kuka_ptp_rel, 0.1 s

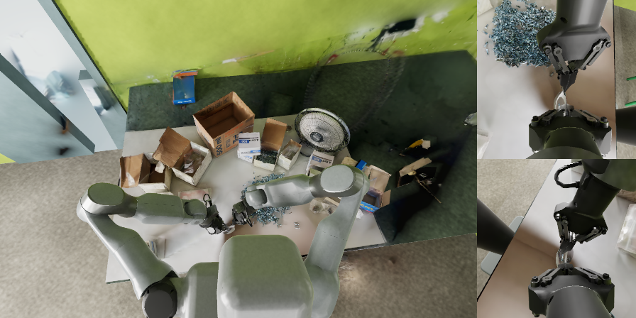R joints 55 69 -112 115 62 -13 -29, 288 18 97, -19 32 -93, 86 52 1, 2. L joints 133 50 -65 -123 -88 22 1, 270 45 72, -5 -48 -88, -93 -29 21, 1. Camera 42 9 1288, 45 -2 -89, -1 -100 1

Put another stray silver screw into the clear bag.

R: PTP_REL {A1 -0.62, A2 0.02, A3 0.26, A4 -0.50, A5 0.46, A6 0.19, A7 0.09}
R: GRIP(0.0)
L: GRIP(0.0)
